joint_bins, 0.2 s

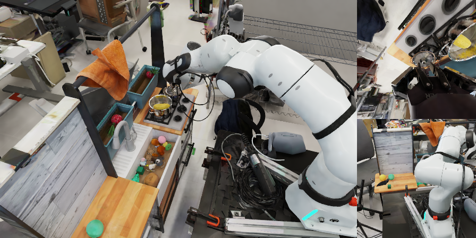R joints -23 71 -19 -67 42 159 -22, 664 -506 119, 35 -24 -90, 63 78 3, 38. Camera 279 460 926, 25 -65 -72, -93 -36 0

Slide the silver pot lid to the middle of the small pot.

128 131 128 132 128 130 128 110
